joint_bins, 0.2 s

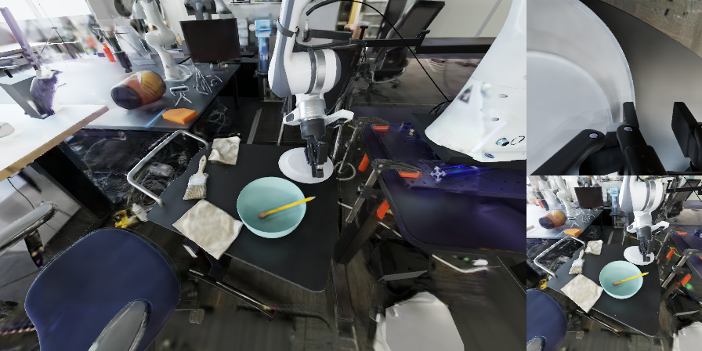R joints 9 46 -19 -134 73 125 -96, 328 32 32, -19 64 -74, -21 71 67, 30. Camera 430 471 437, 11 -71 -70, -99 -14 -2

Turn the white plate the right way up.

124 130 125 133 123 125 129 87
